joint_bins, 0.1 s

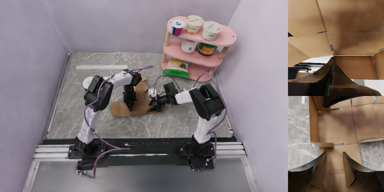R joints 24 107 43 8 -54 -47, 274 -54 24, -2 88 -48, 100 1 -3, 41. L joints -35 129 95 -69 9 -37, 259 72 27, -27 0 -96, 5 -100 -1, 1. Camera -187 17 949, 51 -3 -86, -2 -100 3

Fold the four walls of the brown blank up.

127 129 127 130 128 127 118 128 128 128 128 128 128 0
